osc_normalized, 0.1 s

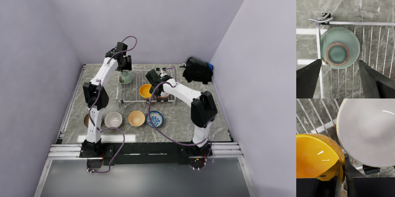R 365 -56 107, 51 -3 -86, -38 -91 -19, 6. L 546 161 154, 60 0 -80, 2 -100 1, 70. Camera -123 9 855, 51 -2 -86, -2 -100 2

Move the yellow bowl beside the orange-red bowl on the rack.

[0.000, 0.000, -0.015, 0.000, 0.000, 0.000, 1.00, 0.000, 0.001, -0.003, 0.000, 0.000, 0.000, -0.62]
